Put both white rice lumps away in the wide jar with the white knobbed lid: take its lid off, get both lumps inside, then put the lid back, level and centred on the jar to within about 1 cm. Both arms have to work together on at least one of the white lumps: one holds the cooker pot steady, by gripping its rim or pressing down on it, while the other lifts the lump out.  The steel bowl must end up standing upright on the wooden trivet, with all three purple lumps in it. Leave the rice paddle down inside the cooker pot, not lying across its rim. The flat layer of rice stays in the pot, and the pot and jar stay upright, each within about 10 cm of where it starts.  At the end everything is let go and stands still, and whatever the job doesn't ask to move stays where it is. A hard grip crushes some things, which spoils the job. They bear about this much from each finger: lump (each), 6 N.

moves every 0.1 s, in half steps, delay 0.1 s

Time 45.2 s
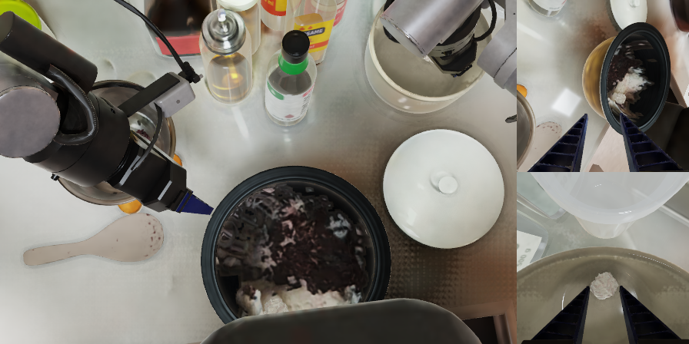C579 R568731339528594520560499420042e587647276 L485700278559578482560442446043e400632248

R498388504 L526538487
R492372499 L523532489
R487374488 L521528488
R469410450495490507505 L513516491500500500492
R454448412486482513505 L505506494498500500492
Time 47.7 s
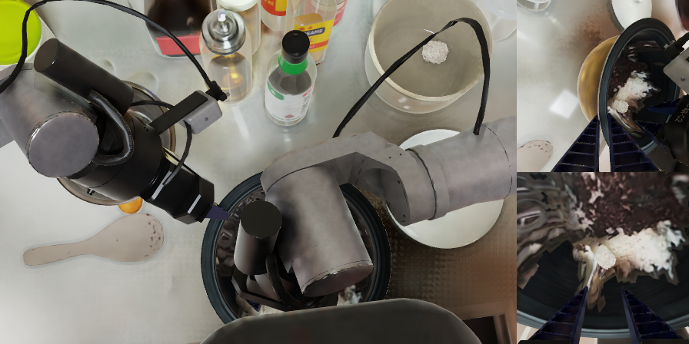C579 R507717244492597476595500470046e577648279 L491707276560578481560441446012e403637250

hold
hold
R500526498
R500554498
R505562493
R503556494
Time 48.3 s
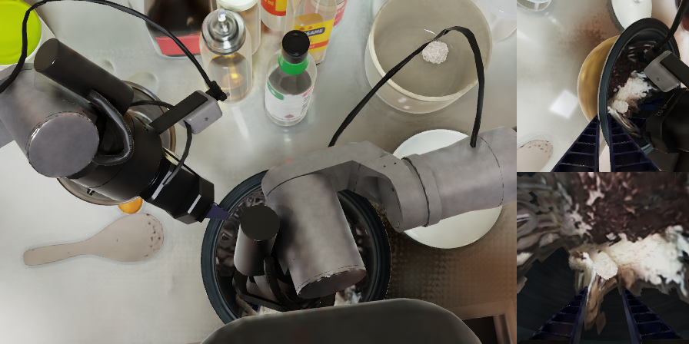C579 R507724244492597476595501470046e577652278 L491707276560578481560441446012e403637250

R500548496
R502542498
R502524500498502498484
R502508498498502498484
R500500498500500500490
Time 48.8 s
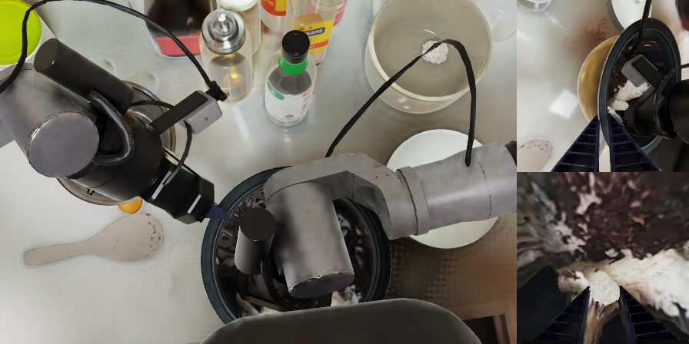C579 R507734244492597475595500469036e577656275 L491707276560578481560441446012e403637250

hold
hold
hold
R502500500500500500506
R502500500500500500506
R502500502500500500495
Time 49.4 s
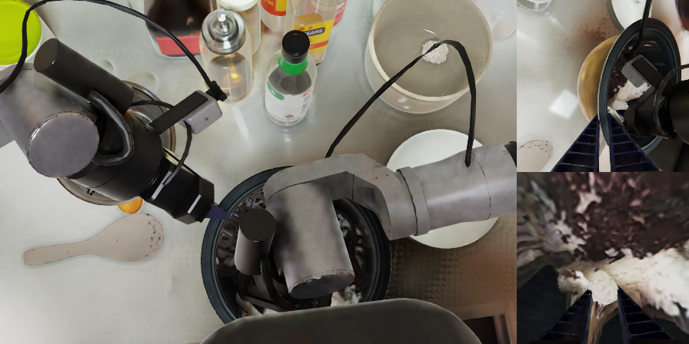C579 R507733243492597475595500469034e577656275 L491707276560578481560441446012e403637250

R500500502500500500492
R500500502500500500495
hold
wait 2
R500500502500500500506
R500500502500500500506
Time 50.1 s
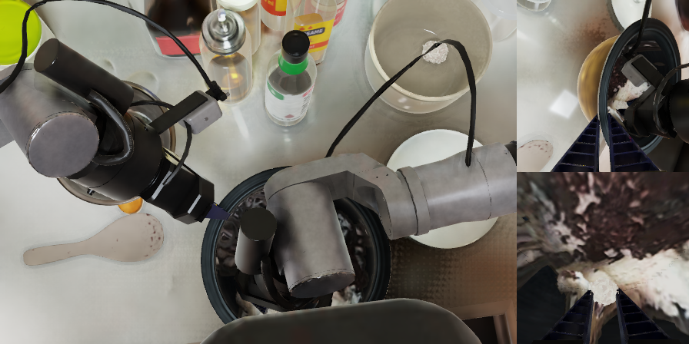C579 R507734243492597475595500469030e577656275 L491707276560578481560441446012e403637250

R500500502500500500496
R500500502500500500493
R500500502500500500495
hold
hold
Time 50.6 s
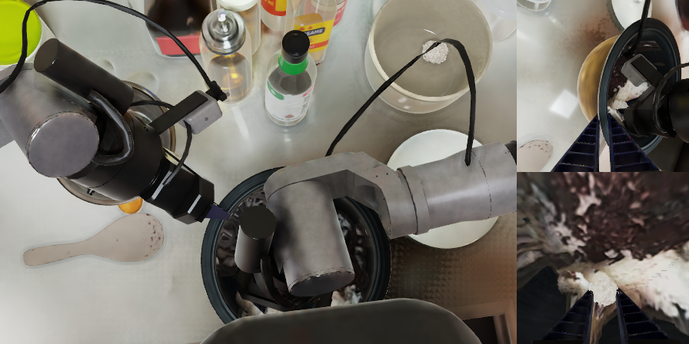C579 R507734244492597475595500469029e577655276 L491707276560578481560441446012e403637250

hold
R500474500
R500450500
R500420502
R500402502
R499388508
R501384510
